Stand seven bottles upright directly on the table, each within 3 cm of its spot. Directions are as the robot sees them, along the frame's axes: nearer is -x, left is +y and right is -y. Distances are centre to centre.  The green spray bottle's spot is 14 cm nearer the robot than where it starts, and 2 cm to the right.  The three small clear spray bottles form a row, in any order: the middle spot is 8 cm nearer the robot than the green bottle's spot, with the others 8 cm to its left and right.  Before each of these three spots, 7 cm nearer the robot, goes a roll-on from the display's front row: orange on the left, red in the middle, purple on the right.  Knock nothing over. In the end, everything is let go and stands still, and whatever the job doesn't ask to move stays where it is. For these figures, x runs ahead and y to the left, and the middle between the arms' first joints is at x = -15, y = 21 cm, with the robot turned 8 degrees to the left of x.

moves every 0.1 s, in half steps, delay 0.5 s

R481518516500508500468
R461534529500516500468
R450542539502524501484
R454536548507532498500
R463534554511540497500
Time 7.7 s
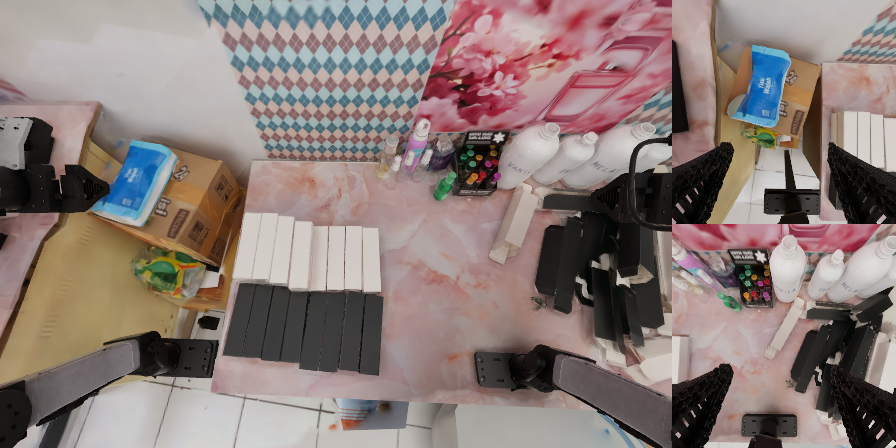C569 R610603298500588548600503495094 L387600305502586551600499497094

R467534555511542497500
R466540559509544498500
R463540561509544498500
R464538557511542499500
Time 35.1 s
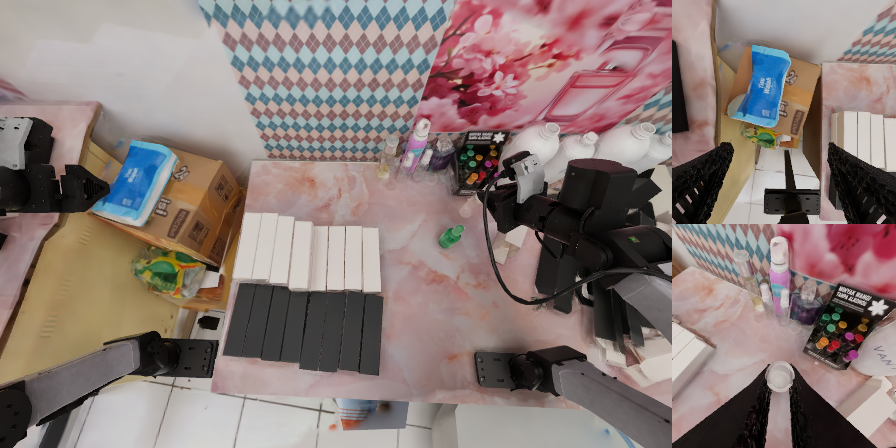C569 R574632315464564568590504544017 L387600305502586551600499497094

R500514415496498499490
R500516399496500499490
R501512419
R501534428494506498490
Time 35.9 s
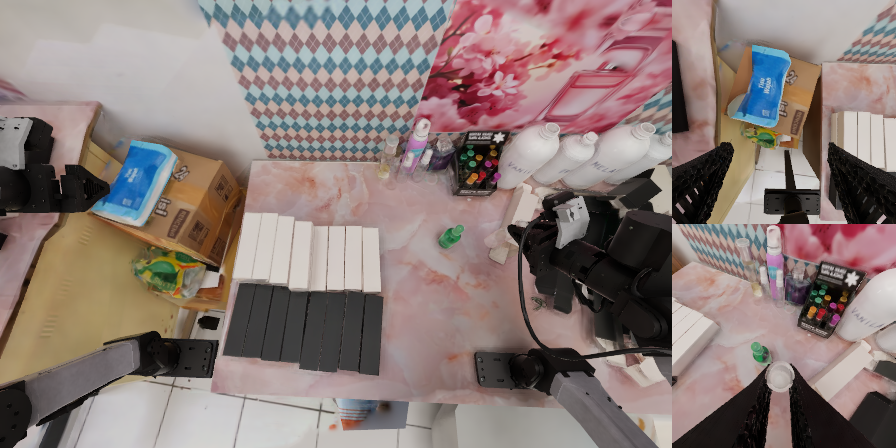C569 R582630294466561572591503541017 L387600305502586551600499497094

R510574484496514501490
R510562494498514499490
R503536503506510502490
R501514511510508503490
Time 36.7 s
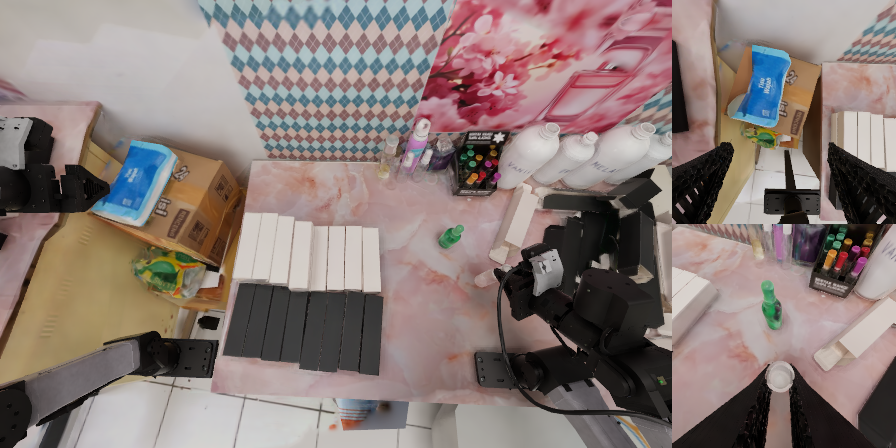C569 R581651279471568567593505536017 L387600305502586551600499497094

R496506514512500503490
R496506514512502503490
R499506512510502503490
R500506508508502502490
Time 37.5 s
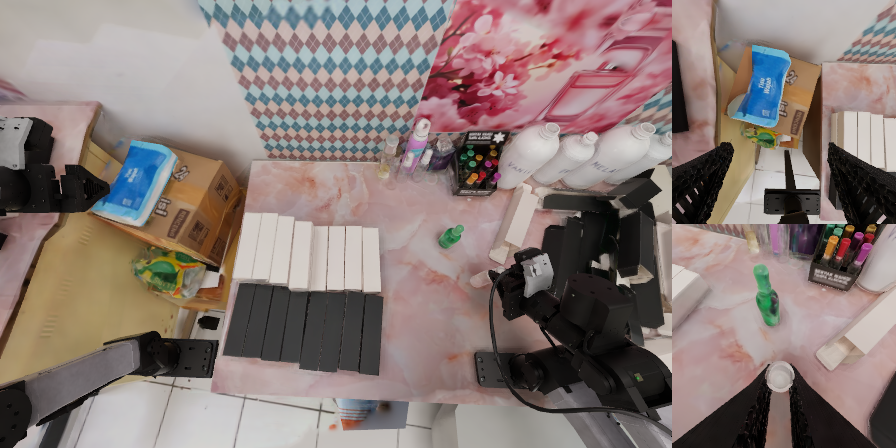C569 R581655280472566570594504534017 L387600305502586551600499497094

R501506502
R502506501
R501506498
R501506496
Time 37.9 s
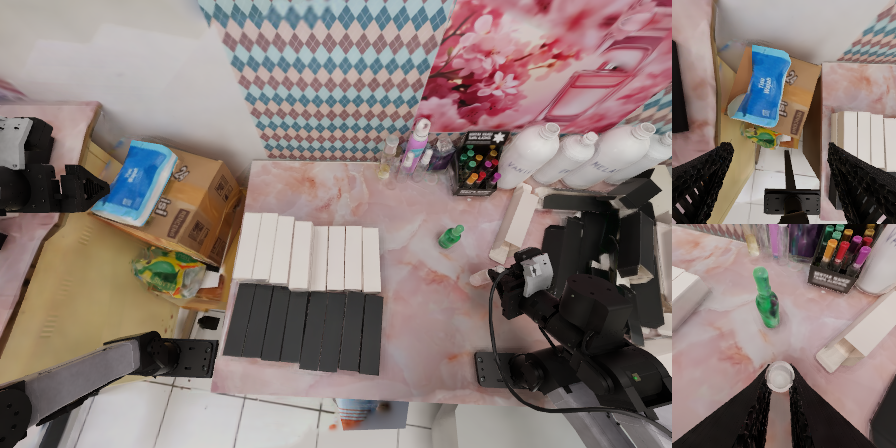C569 R581655281472565571594504534017 L387600305502586551600499497094

R501506496
R501506496
R501506496
R501506496
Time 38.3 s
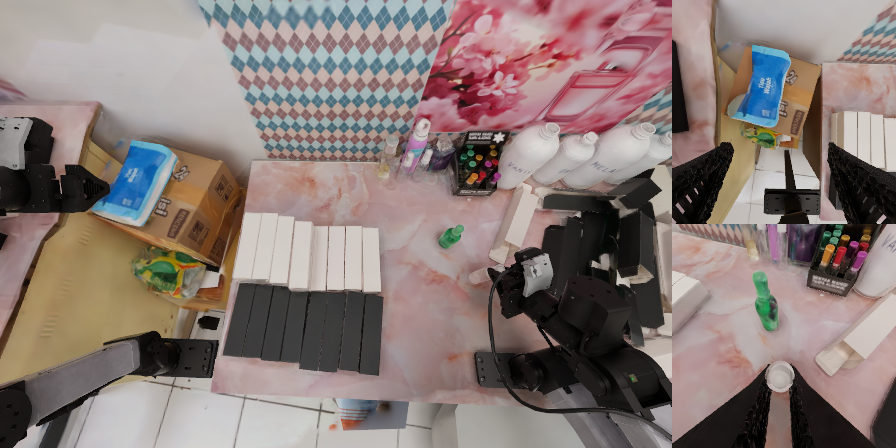C569 R581655281472563572594504533017 L387600305502586551600499497094

R501506496499500498515
R501506496499500498515
R501504498498500499512
R499490502
R498484506
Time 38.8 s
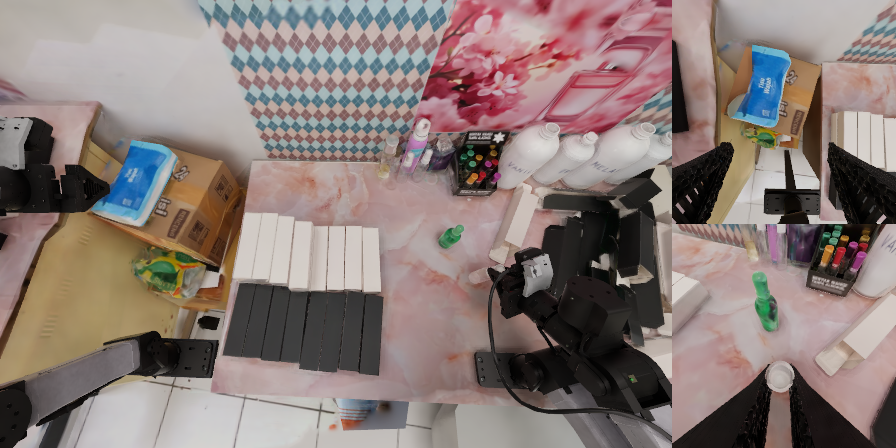C569 R581655281472563573594504533017 L387600305502586551600499497094

R497484505
R500440494
R505394483
R494388513508500502500
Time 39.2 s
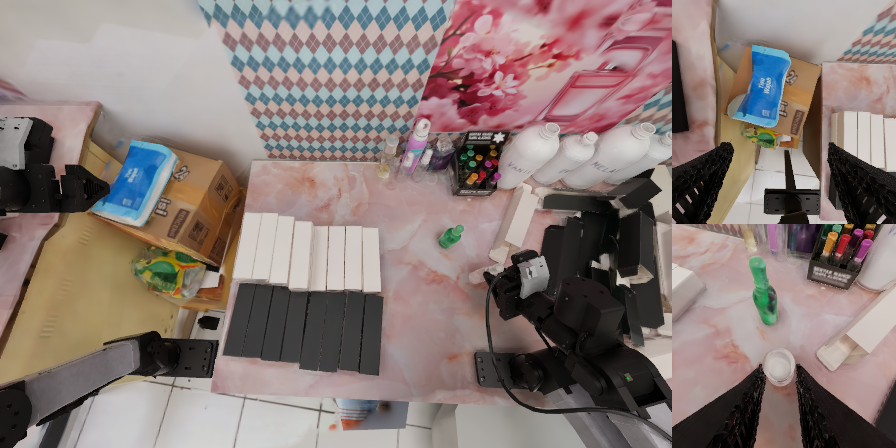C569 R581658280473565571594504533031 L387600305502586551600499497094

R481420540506502502500
R472472557498502499500
R469484577502506501500
R470460598517512505500
R466446613527512507500
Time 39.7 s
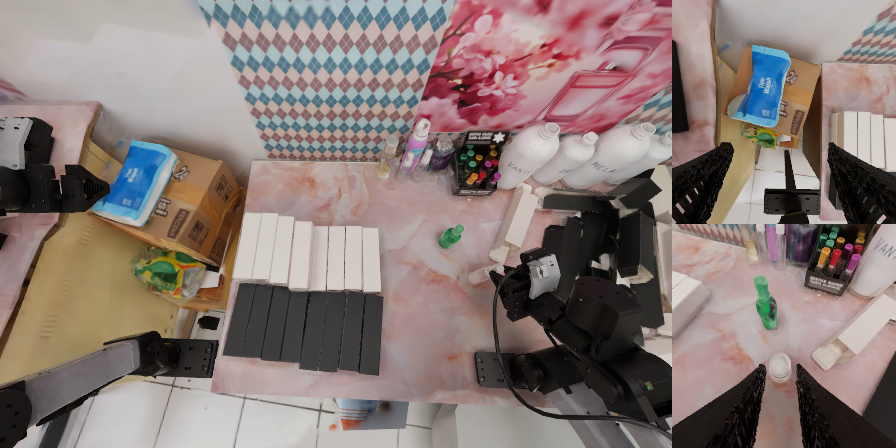C569 R582644281473561575595503532031 L387600305502586551600499497094

R473444592528510510500
R473444594528510510500
R468444597528510510500
R460446611529508508500
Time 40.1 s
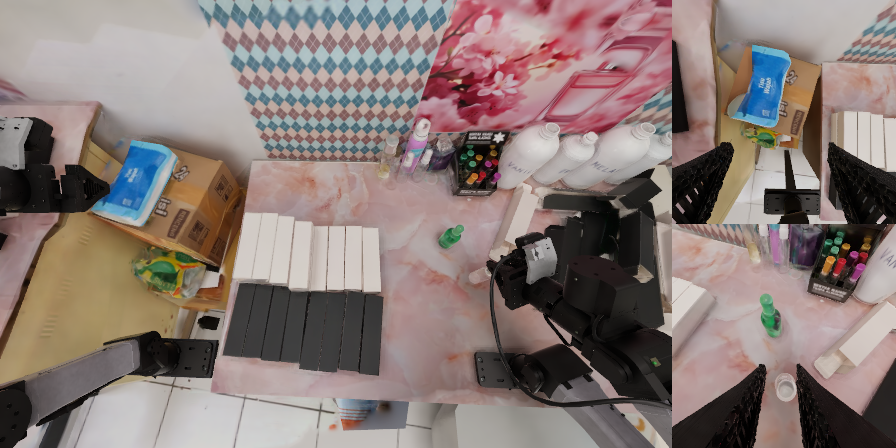C569 R578647287474569567595504532031 L387600305502586551600499497094

R468452589525508507500
R470452589525508507500
R467444595527508509500
R460450611527508509500
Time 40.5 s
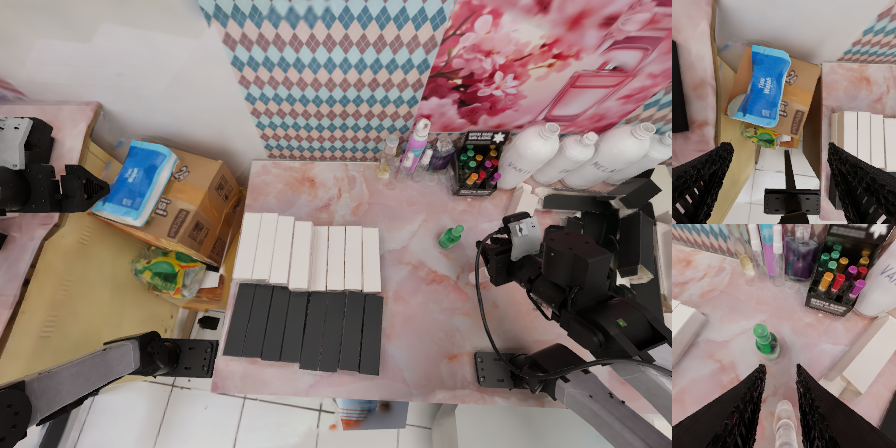C569 R574646297476566571596504528031 L387600305502586551600499497094

R469456585523506508500
R469456585523508508500
R465456592525508507500
R459460609523508506500
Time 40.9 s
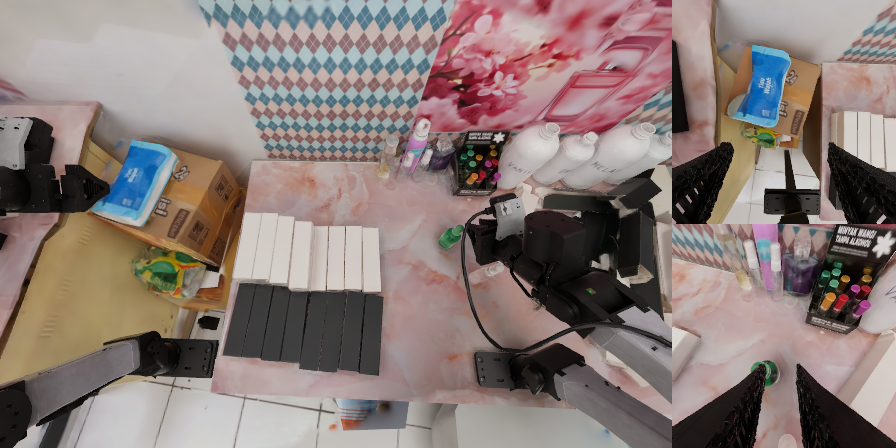C569 R570646308478565573597503526031 L387600305502586551600499497094

R470464583521506506500
R472464584521508508500
R468466589521508508500
R461472599521508506500
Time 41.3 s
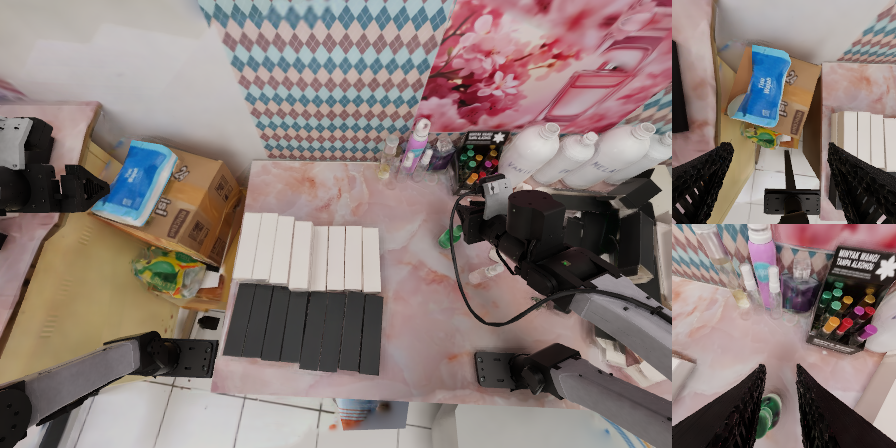C569 R566646319480562576597503524031 L387600305502586551600499497094

R468476581519506505500
R473474569517506505500
R477472564517506505500
R475474564517506505500
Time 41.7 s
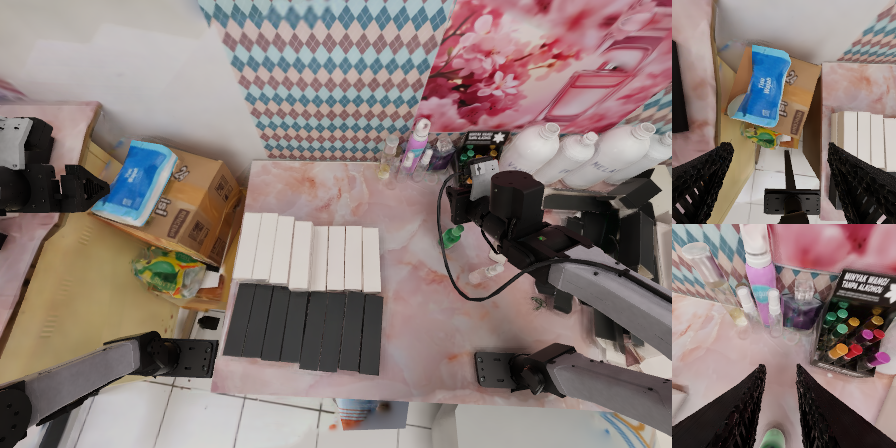C569 R562645330481559579598503521031 L387600305502586551600499497094

R477482556515504504500
R479484548514504504500
R482482545513504506500
R482480543513502506500
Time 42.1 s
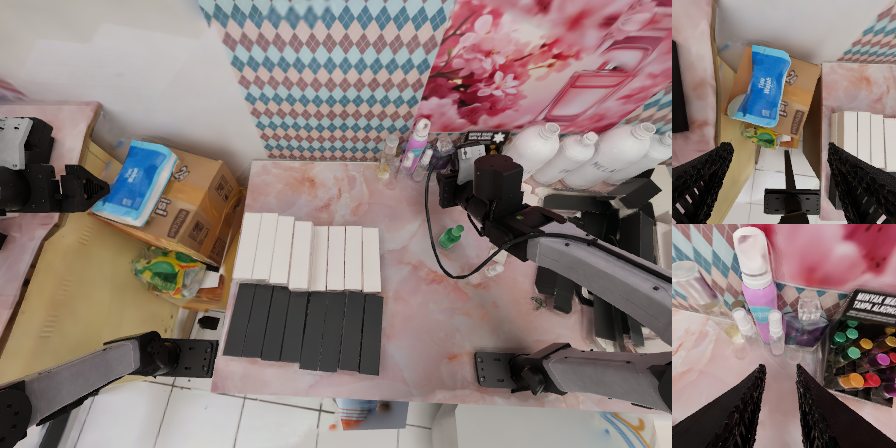C569 R558646339483557581598503519031 L387600305502586551600499497094

R483480541513502506500
R483482539512502503500
R483482539512502503500
R487482534512502503500
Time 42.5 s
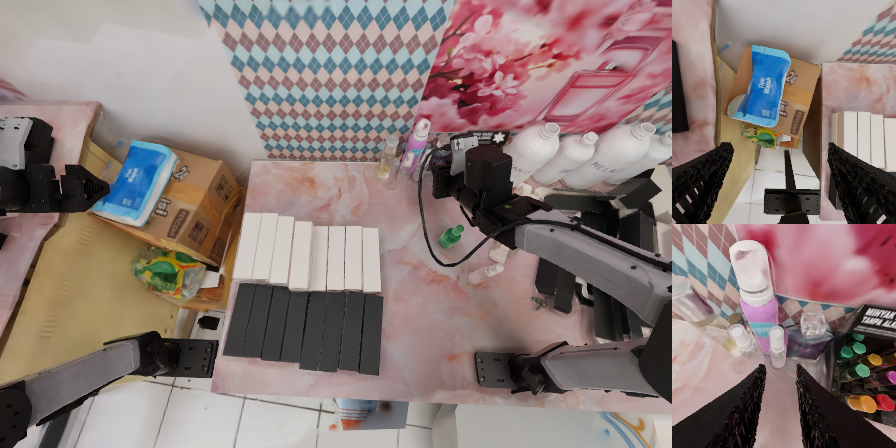C569 R557647344484556582598503518031 L387600305502586551600499497094

R488484528510502503500
R491484525510502503500
R491484525510502503500
R492486523510502503500
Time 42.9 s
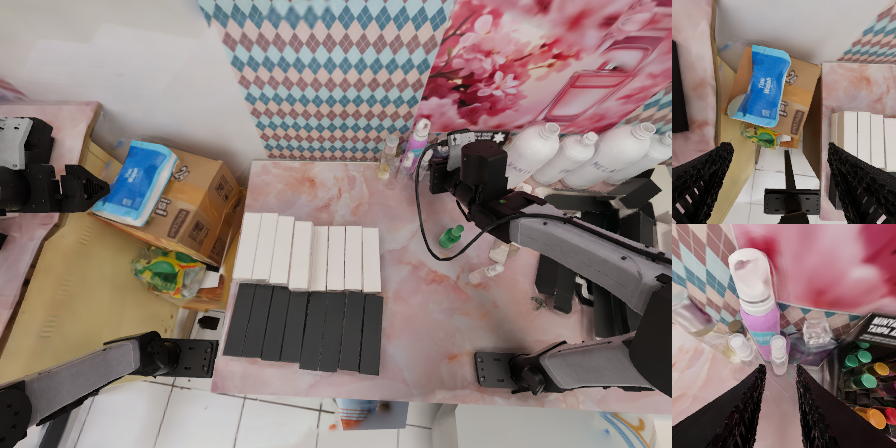C569 R555646347483555582598503518031 L387600305502586551600499497094

R492488523510502503500
R493488519508502502500
R494488513508502502500
R496490507
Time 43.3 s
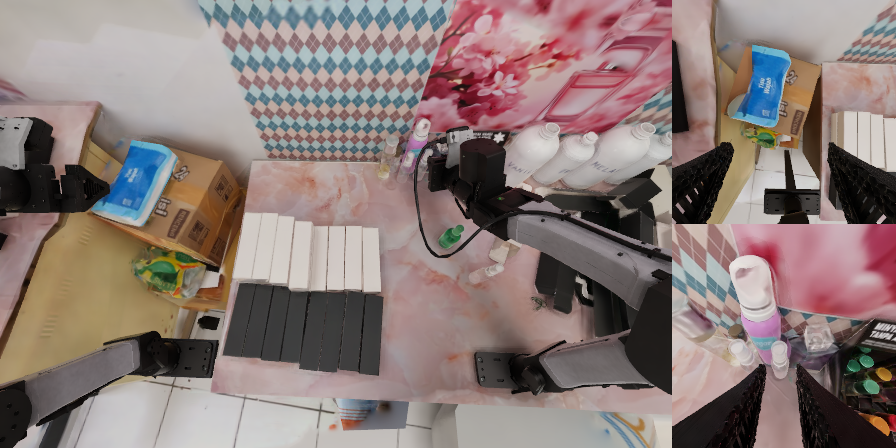C569 R555646348483554582598503518031 L387600305502586551600499497094

R498494501
hold
R501504498
R501504498
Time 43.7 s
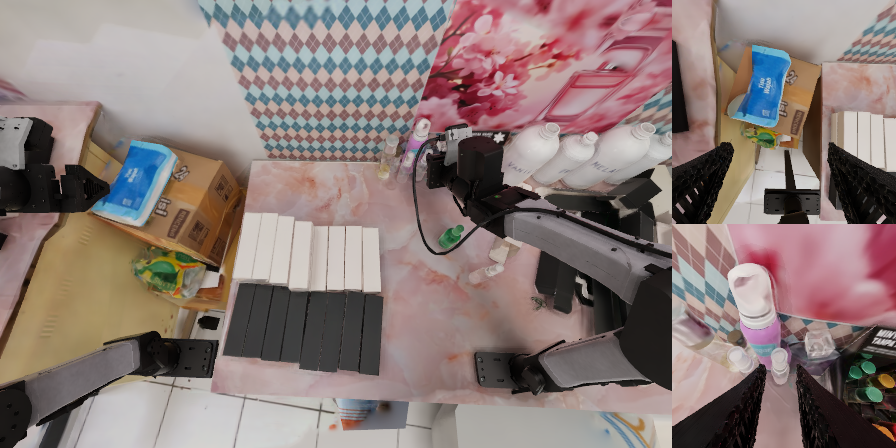C569 R554645350484552584598503517031 L387600305502586551600499497094

R501504498
R501504498
R501504498
R501504498
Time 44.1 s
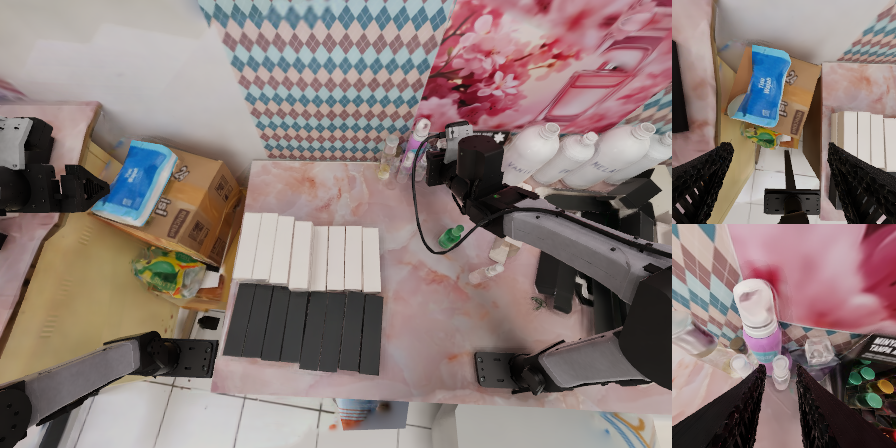C569 R554644351484550585599503517031 L387600305502586551600499497094

R501504498
R501504498
R500520506
R499534512
R498542516
R500536516
R502522515
R503512513
R503512513
R503514511
R503516511
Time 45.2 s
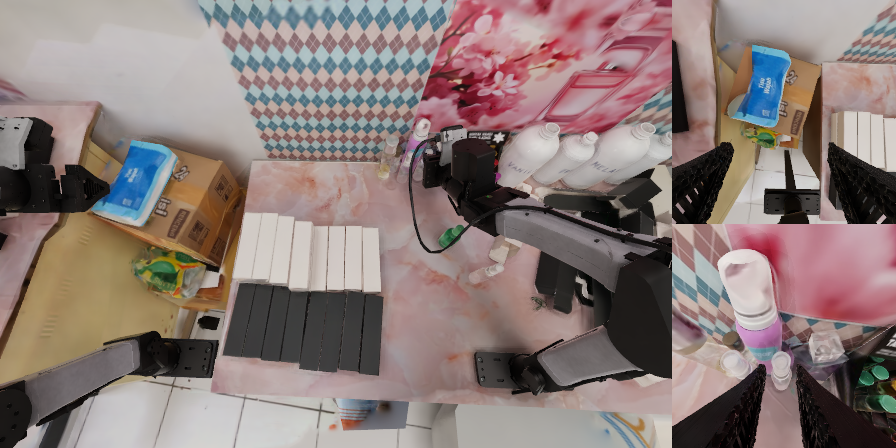C569 R553651352484552584599503517031 L387600305502586551600499497094

R501516511
R502510509
R502504507
R503498505
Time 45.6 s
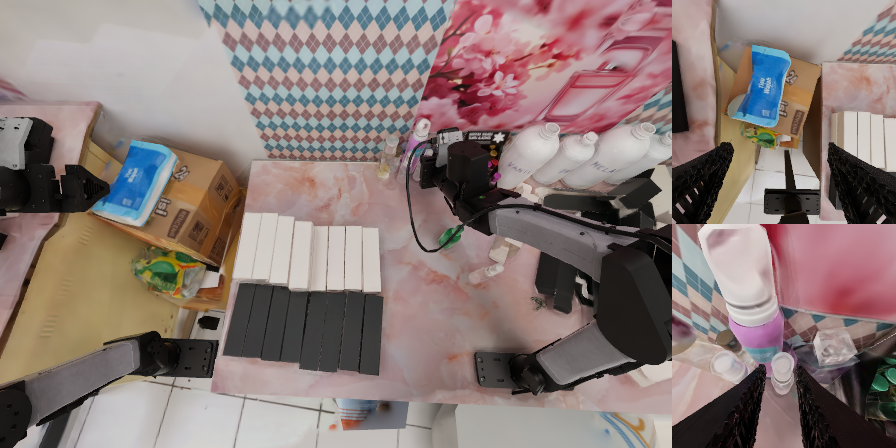C569 R553653354484551585599503517031 L387600305502586551600499497094

R503496505
R503498503
R503498503
R503498503
